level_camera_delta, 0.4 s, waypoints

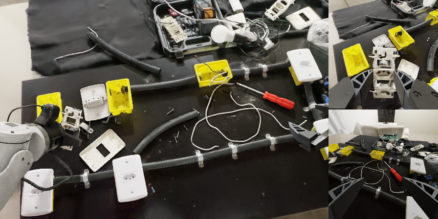R 350 691 316, -44 59 68, 85 2 53, 89. L -256 771 323, 17 83 53, 95 0 -30, 45. Camera 860, 0 90 44, 100 0 0

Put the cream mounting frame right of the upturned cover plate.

L640502549500541500455
